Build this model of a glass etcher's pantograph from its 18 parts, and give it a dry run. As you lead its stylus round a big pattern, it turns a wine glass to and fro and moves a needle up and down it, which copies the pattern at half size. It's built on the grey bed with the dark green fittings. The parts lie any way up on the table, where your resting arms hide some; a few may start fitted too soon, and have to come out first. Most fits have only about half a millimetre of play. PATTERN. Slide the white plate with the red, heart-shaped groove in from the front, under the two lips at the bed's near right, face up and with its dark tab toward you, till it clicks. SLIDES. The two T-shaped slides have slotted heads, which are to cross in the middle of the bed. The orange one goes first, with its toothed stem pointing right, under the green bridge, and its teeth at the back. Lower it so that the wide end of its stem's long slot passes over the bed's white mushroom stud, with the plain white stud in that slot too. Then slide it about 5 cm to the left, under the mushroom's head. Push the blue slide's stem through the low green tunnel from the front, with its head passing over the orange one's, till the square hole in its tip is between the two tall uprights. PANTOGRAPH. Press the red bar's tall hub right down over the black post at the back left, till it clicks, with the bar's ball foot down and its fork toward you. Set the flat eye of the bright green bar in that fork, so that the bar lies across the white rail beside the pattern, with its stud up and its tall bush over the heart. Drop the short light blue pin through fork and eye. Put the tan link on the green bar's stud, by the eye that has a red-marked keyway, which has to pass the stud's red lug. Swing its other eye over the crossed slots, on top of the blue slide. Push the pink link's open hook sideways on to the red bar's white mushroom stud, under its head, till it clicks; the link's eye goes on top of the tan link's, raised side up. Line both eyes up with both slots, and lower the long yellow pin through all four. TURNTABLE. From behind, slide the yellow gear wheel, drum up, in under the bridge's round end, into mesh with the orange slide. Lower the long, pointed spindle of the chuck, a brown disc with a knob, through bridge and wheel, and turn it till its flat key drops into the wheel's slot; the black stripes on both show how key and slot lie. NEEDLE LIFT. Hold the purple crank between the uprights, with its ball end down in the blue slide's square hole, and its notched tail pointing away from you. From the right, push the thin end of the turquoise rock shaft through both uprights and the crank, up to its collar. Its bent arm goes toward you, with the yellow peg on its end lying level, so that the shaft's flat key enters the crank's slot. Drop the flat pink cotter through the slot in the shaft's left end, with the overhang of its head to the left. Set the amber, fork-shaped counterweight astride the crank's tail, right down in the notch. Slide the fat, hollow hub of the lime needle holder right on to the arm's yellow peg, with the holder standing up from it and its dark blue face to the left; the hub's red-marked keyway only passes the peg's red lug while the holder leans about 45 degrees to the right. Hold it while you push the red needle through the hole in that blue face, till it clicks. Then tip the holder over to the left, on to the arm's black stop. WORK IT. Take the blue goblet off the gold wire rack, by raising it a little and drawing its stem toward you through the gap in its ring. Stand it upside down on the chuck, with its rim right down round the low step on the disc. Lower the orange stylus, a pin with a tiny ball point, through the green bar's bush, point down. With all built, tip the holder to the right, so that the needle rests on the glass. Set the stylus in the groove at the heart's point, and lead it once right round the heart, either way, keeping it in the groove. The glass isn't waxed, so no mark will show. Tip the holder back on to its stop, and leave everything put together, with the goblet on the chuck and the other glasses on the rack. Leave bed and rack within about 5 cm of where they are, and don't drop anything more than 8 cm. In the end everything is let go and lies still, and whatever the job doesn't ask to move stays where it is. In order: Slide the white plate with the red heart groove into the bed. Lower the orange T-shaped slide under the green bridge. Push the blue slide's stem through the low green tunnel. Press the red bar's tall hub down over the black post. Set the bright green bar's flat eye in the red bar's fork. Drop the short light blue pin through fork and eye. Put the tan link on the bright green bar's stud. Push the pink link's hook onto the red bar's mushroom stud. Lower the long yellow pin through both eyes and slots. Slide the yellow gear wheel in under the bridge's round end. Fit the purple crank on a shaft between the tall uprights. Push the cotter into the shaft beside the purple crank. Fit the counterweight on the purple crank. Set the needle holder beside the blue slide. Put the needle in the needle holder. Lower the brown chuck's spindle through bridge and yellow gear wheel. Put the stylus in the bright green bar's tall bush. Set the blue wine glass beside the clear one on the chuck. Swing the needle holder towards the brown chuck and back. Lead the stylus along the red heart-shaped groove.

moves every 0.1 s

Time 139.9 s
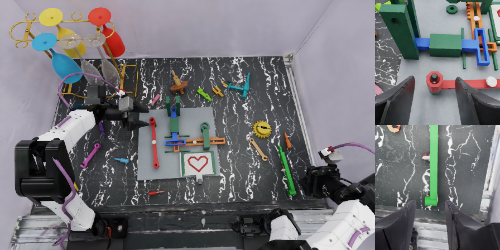C568 R602682273492580559599502511039 L462684331597524508509499400052

R500533512
R502537515
R505536515500501496500
R510529514500502494500
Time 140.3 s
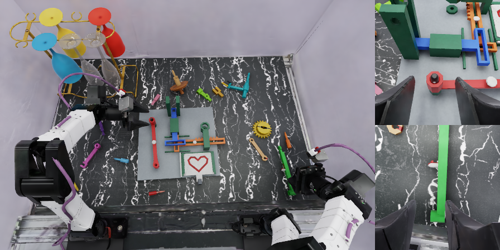C568 R599694276488580558599506513039 L462684331597524508509499400052

R512524514501502493500
R514519511501502493500
R513516509500502494500
R512514507500502494500
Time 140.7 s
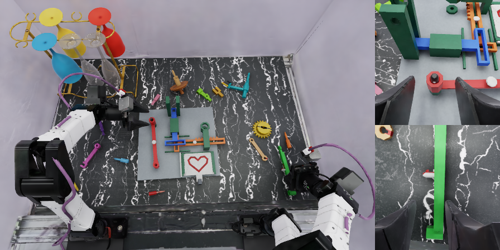C568 R600701279489580559599505512039 L462684331597524508509499400052

R510512507499501494500
R509509505499501495500
R508507504499501495500
R508507503499501495500
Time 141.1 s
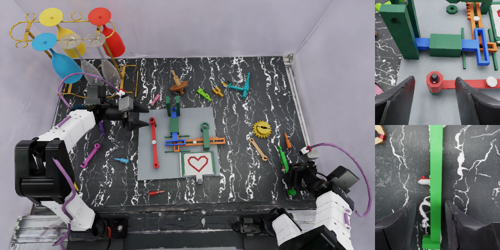C568 R600704280490580560599504511039 L462684331597524508509499400052

R507509502499501495500
R506507501498501496500
R507507502498501496500
R507506502498500496500
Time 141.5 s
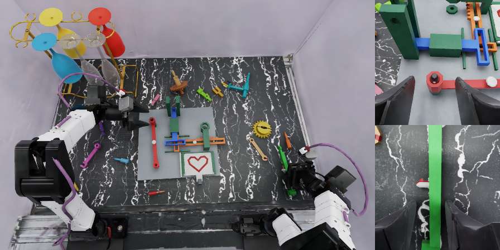C568 R600706281491580560599503511039 L462684331597524508509499400052

R506505502498500496500
R506503500498500496500
R506501500499500496500
R506501499499500496500
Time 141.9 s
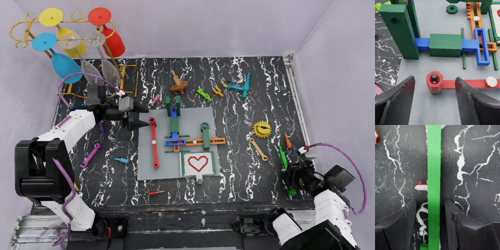C568 R600707281491579560599503511039 L462684331597524508509499400052

R505501499498500496500
R505501499498500496500
R505500499498500497500
R504500500
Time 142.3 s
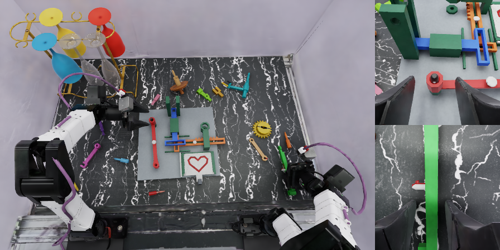C568 R601707281492580559599502511039 L462684331597524508509499400052

R502499500
hold
hold
R501499501
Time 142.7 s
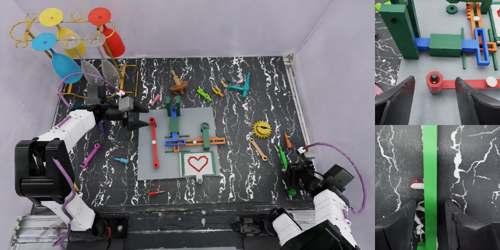C568 R601708281493581558599501510039 L462684331597524508509499400052

R501498501
R501498501
R501498501
R501498501
R501499501
R501498501
R501498501501500499461
R501499501501500499461
R501499501501500500475
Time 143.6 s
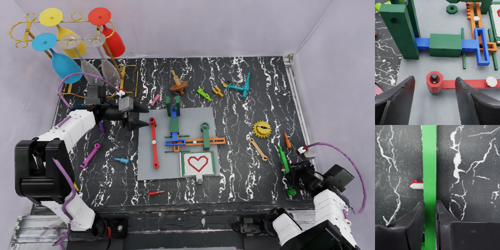C568 R602708281493581558599501510014 L462684331597524508509499400052

R500499501501500500487
R500499501501500500487
R500499501501500500487
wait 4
R500491501 L501496498502500502476
R499484501 L502493497504500504476
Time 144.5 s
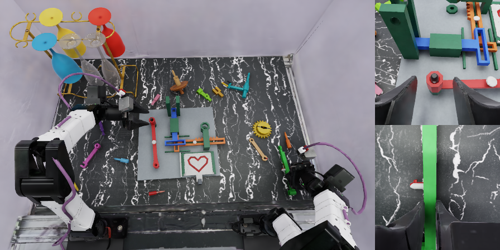C568 R602707281494581559599500510014 L462684331596525508509499400038

R489478501498497502490 L505484494508499508482
R478476501496495504490 L506474492513499511500
R463480499492492508490 L512464487517500513500
R452485495488491511490 L516461485519500514500
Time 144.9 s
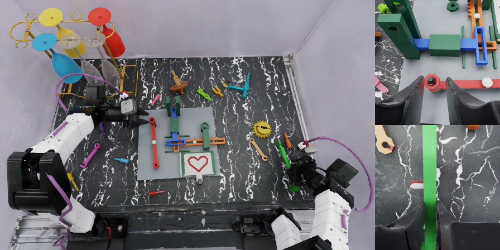C568 R597698284489580559598499519014 L464678328594533512509509401029

R450488492486492512490 L516468483517500514500
R450489490484494512490 L517475480515499514500
R452489489484495511490 L518478478514498513500
R453488489484495510490 L520479475514498513500
